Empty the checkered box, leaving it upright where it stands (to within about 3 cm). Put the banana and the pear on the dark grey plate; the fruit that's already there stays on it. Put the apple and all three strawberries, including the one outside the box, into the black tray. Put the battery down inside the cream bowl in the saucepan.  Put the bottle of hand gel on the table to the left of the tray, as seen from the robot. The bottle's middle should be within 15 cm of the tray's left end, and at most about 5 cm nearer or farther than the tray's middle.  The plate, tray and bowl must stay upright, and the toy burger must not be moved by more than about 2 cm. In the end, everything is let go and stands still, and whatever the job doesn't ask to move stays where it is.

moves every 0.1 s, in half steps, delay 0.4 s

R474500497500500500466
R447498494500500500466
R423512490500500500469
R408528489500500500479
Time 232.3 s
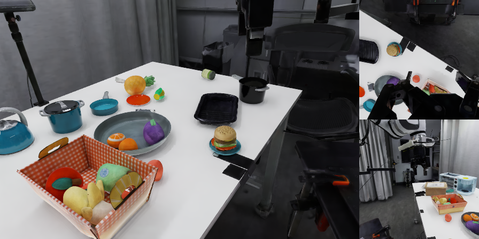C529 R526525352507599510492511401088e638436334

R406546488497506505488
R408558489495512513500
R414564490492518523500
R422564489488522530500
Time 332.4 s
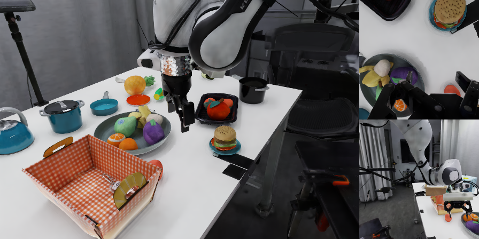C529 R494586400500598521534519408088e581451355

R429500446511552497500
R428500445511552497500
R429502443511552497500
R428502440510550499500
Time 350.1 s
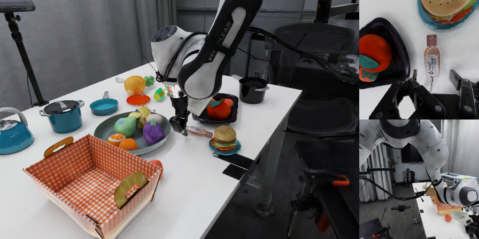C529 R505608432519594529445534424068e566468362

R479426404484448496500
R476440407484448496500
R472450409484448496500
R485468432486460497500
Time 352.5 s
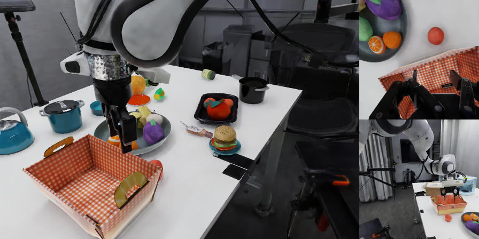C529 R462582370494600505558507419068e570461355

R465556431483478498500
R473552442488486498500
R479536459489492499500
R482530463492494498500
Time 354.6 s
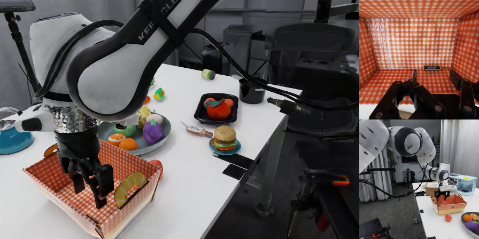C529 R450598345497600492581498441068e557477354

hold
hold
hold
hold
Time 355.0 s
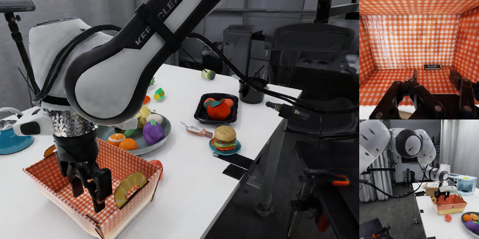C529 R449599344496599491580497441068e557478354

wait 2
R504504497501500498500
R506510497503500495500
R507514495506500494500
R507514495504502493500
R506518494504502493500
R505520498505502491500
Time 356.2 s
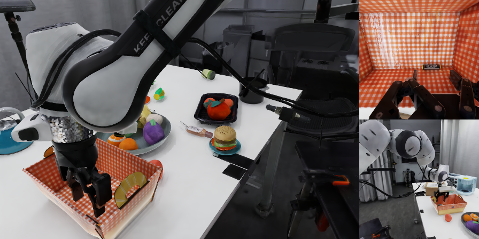C529 R449601342498600492580497440068e556479352

R504520505503502495500
R504522505
R503518504
R503518504
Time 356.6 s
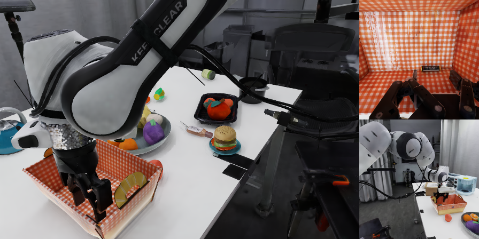C529 R450604341499600493580496440068e555481351

R501520503
R500520504
R498522504
R498522504
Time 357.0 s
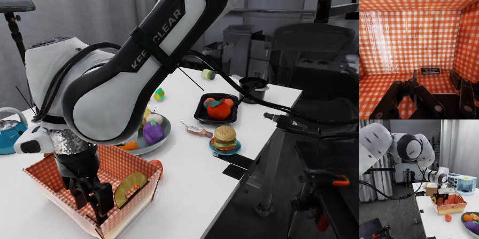C529 R450606341500600492580495440068e554482351

R498522504
R498520504
R495520504
R495516504
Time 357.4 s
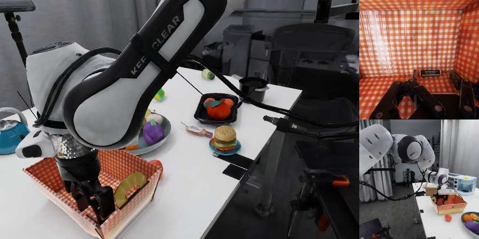C529 R451608341501600492580495440068e553484351

R494512506
R494508506
R494506506
R495506504
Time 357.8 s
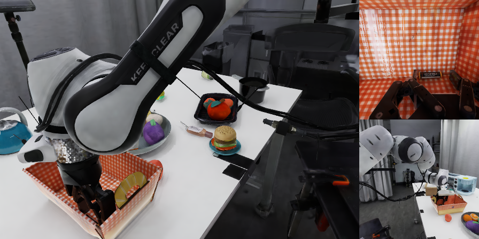C529 R451610341501600492580494440068e553485351

R497506505
R497506505
R498504504
hold
hold
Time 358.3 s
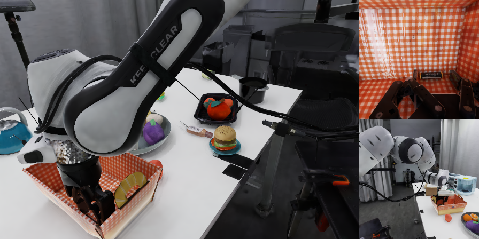C529 R451611341501600492579494439068e553485351

hold
hold
hold
hold
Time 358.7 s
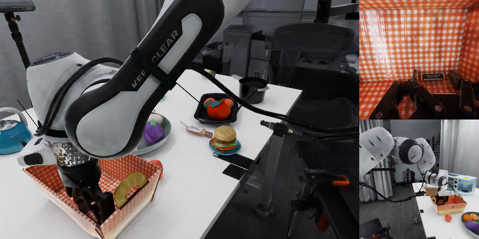C529 R450612342501600494579496439068e552486351

R501500498500500500460
R503500499500500500460
R503500499500500500460
R503500499500500500460
R505502498498500499460
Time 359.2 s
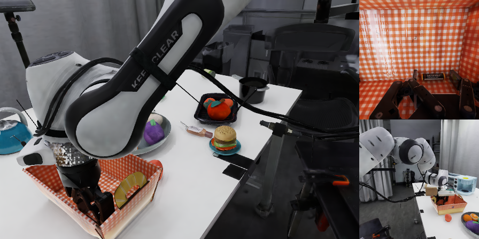C529 R450611342501600494579496439067e552486351

R505502498498500499460
R505502498498500499460
R505502498
R505502498
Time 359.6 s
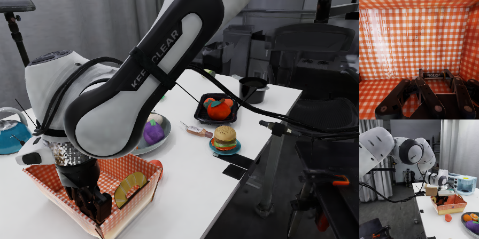C529 R450611342500600494579496439047e552486351

R505502498
R505502498
R505502498
R505502498
R504502500
R504502500
R508482511
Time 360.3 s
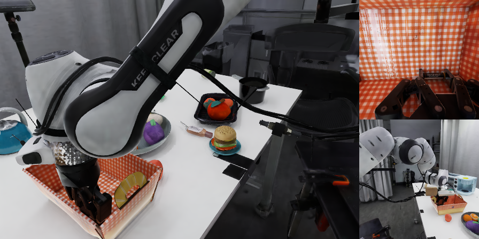C529 R450611342500600494579496439047e552486352

R513460523
R518422542501508498490
R521386557503514499490
R532358575503520499490
R545344584501526498490
R542380561500520500490
R549410556500518500490
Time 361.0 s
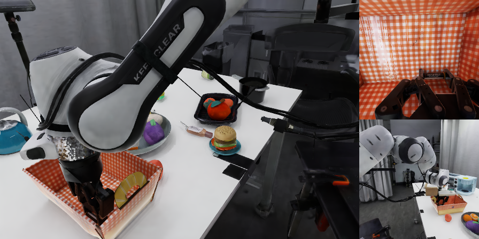C529 R451609345501600494578496438047e554483353

R555436550500518500490
R559446555498518499490
R544454545500516500490
R545456552501516503490
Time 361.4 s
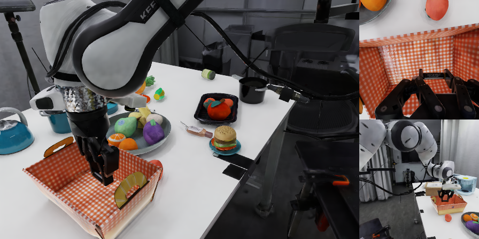C529 R455590358500600495571497430047e562471356

R546462557501518503490
R551466565500518504490
R555466574502520505490
R558468577502520505490
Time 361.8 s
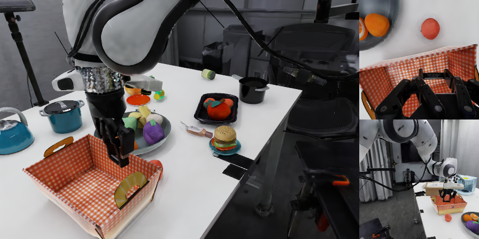C529 R463587365502600495567495426047e567465358

R557466575502520505490
R557466575503518506490
R555466574502518508490
R554466573502518508490
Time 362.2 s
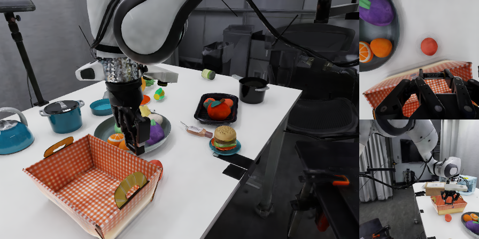C529 R472586374503600495561494421047e572461360

R554466573501518507490
R553466574501516507490
R550466575502516508490
R551466578502514508490
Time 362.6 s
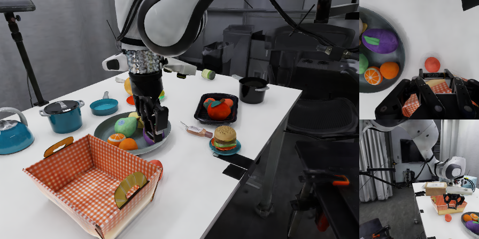C529 R483586387503600496552495414047e578456362

R552468576502514508490
R550466575502514508490
R549466577502516508490
R547466576502516508490
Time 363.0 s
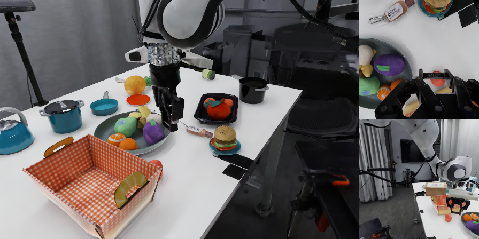C529 R493585398502600496543495410047e583453363

R546466578502514508490
R546468578502514508490
R545468580502514508490
R544468579503516506490
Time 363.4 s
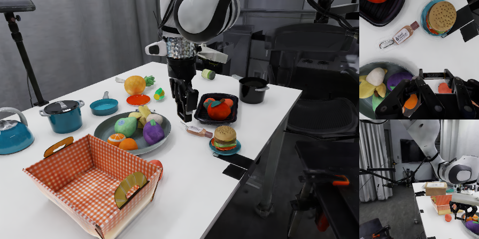C529 R502584407502600496537496407047e587451365

R545468580505516507490
R545468580505514507490
R544468579504514509490
R544468581502514508490
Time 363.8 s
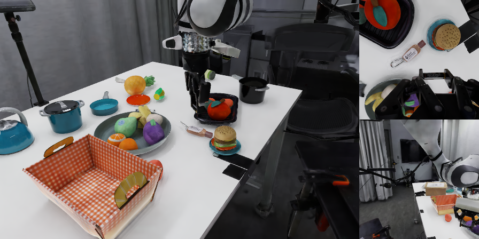C529 R512584418502600496529496404047e590450366

R544466583502514508490
R544468583504514509490
R544468583505514507490
R543466585505516507490
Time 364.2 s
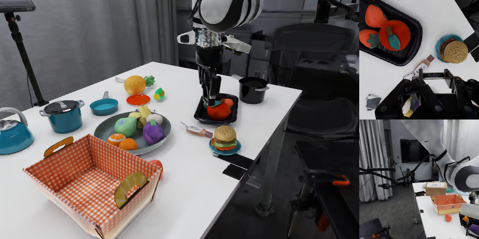C529 R521583429502600497520497402047e593449368

R541466584505514507490
R539466587505514507490
R539466592505514507490
R538468594503514506490
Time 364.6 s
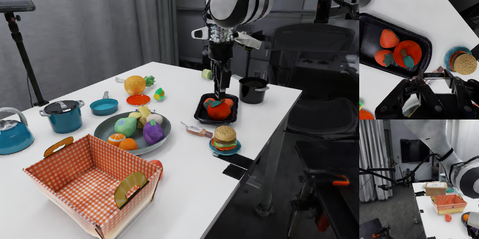C529 R531582440502600497512497401047e596449370

R538470594503514506490
R539472596503514506490
R537476595502514505490
R539478596502514505490
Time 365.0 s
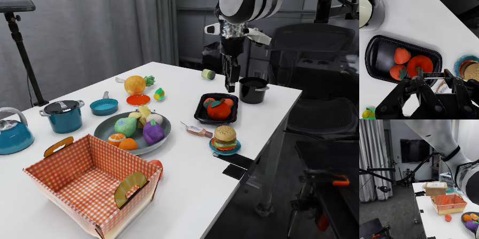C529 R541581450502600499503498400047e599449372

R539478596500514504490
R539478596501514503490
R539478599501514503490
R539478599501514503490
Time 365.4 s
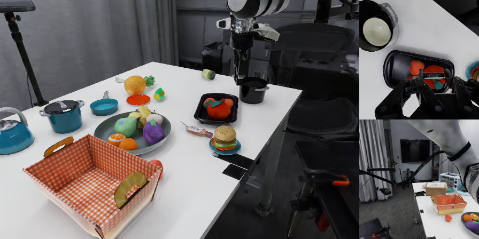C529 R552580462500600500493500400047e601450376

R539480599502514505490
R538486601502514505490
R538492601503512504490
R534496596501512503490
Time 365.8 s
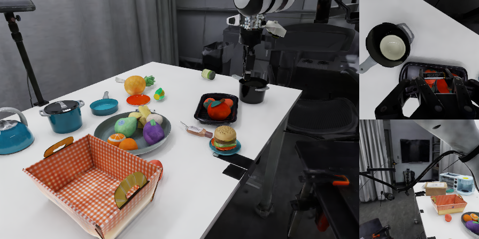C529 R562579473501600500484500401047e602452380

R519496579501508503490
R506504567
R498510558
R494512553
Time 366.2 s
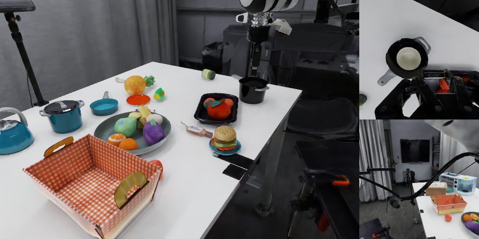C529 R570579482501600501477501403047e603454384

R494510549
R492506548
R491502545
R489498544504498505490
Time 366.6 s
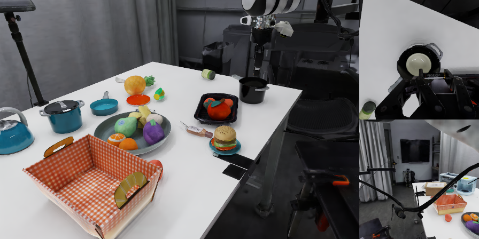C529 R575583489501600500473500404047e603459389

R489496542504498505490
R490496543504498505490
R489494542504498505490
R487490541504498505490
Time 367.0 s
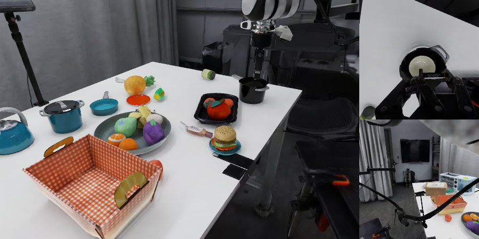C529 R576587491501600499473500404047e603461392

R486488538504496505490
R484484534504496505490
R483482532504496505490
R483482532504496505490
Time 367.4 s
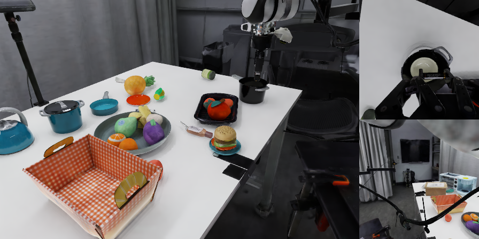C529 R577589492501600499472499404047e603463393

R483482532504496505490
R486484526504498505490
R493490517
R498496508
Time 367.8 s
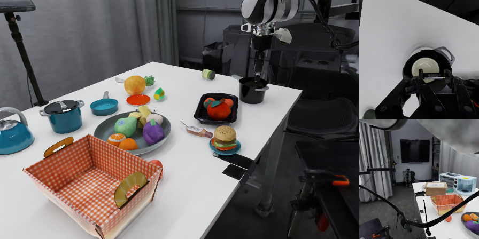C529 R576589493501600500473500404047e603464394

hold
R500502496
R498502495
R498500495
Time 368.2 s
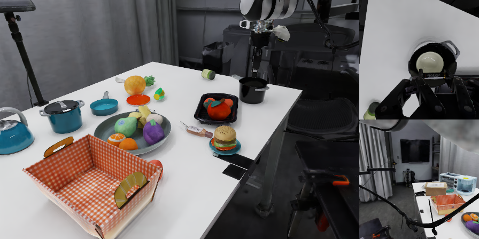C529 R575587497498600502473501404047e602464394

R500498496
R502498496
hold
hold
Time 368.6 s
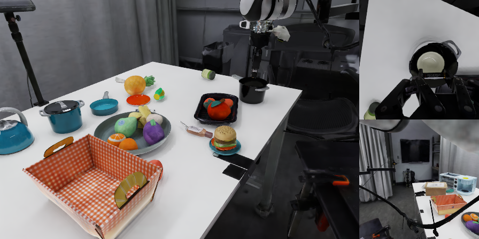C529 R575587497499600502474501404047e602465395

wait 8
R499514497
R499530497
R497542496498502499490
R496552500
R494554506
R492552510
R492548514504504500490
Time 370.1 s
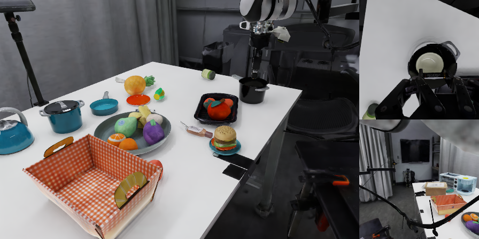C529 R575589495499600500473500404047e602465395

R490544518
R490540518
R489536519
R489528519
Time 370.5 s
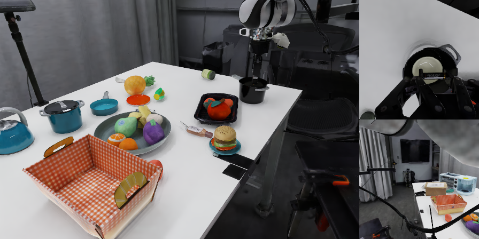C529 R575594494500600498473498404047e601467396

R489526519
R489526519
R487528520
R487530520
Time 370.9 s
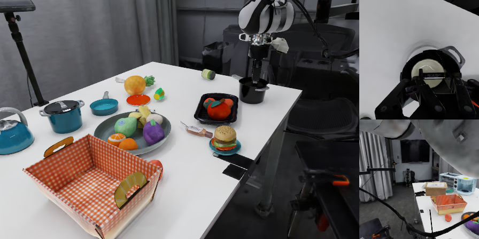C529 R576599494500600498473498404047e600469398

R487526520
R487520520
R488516521
R488512521
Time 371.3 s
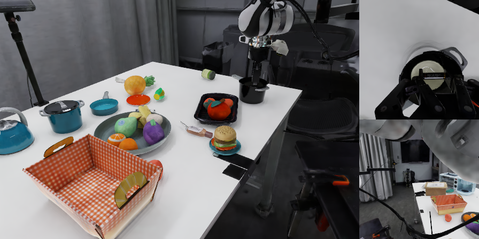C529 R576600493500600498472499404047e600470398

R488512518
R488512518
R491514516
R494510511
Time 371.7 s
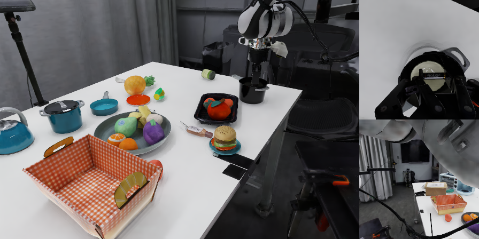C529 R576602494500600498472499404047e600471399

R498506508
R500502504
hold
R503496499
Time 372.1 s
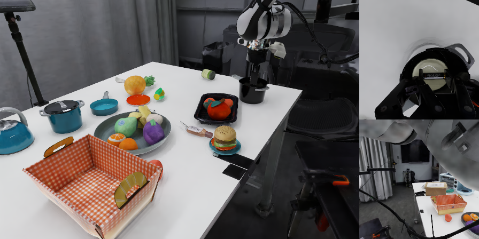C529 R574603495500600500472500404047e599472399

R504496497
R502498496
R500498496
R500498496
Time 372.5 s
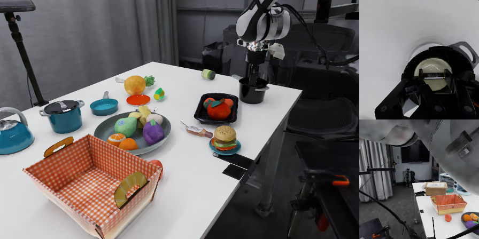C529 R574604496499600501471501404047e599473400

R502498496
R502498496
R502498496
R502498496
R502498496
R502498496
R502498496
R502498496
R502498496
R502498496498500499514
R502498496498500499507
R502498496498500499507
R502498496
R502498496
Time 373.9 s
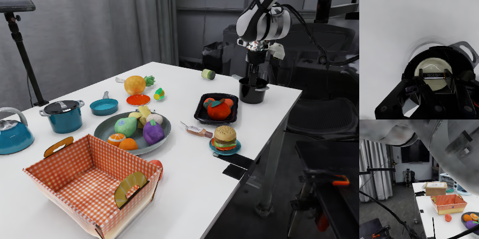C529 R574604496499600501471501404047e599473400

R504498497
hold
hold
hold
